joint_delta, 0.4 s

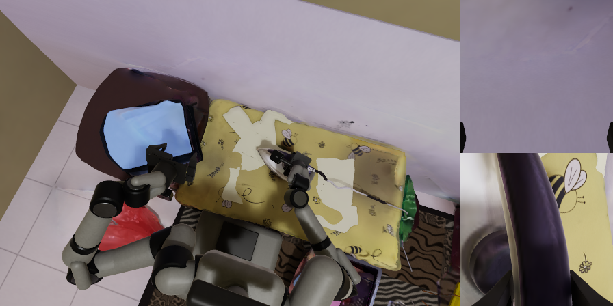R joints -1 37 -37 -133 -62 54 -62, 461 -93 155, 51 14 -85, 85 -19 49, 32. L joints 52 70 127 -142 5 -68 -68, 275 264 465, 78 4 -62, -3 100 2, 89. Camera 119 58 1181, 27 9 -96, 33 -94 0

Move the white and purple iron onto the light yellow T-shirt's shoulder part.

R456423421551453522493468
